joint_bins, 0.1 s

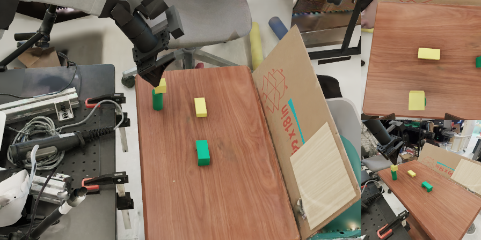R joints 20 118 89 -33 7 13, 442 152 130, 49 5 -87, 9 -100 0, 74. Camera 452 -809 1009, 4 67 -74, 100 -6 0

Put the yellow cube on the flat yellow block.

128 131 129 130 128 128 255
